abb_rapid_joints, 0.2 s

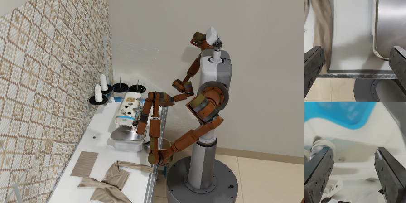R joints 123 -99 -147 -116 -40 101 104, 345 -79 172, 94 5 -35, -21 -70 -68, 31. L joints 48 96 -56 -122 -26 139 -70, 367 245 189, 24 0 -97, 1 -100 0, 50. Camera 111 1553 1330, 11 -82 -56, -99 -14 0
T_ROB_R: MoveAbsJ [122.7,-99.4,-147.2,-116.1,-39.9,101.0,103.6], vmax, fine, tool0;
T_ROB_R: g_MoveTo 30.5;
T_ROB_L: MoveAbsJ [47.5,96.3,-56.5,-122.2,-26.2,139.5,-70.3], vmax, fine, tool0;
T_ROB_L: g_MoveTo 50.3;

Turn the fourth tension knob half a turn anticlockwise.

T_ROB_R: MoveAbsJ [120.7,-100.4,-153.2,-109.3,-52.3,94.3,128.0], vmax, fine, tool0;
T_ROB_R: g_MoveTo 30.4;
T_ROB_L: MoveAbsJ [47.3,96.5,-55.9,-122.2,-26.1,139.6,-71.1], vmax, fine, tool0;
T_ROB_L: g_MoveTo 49.7;
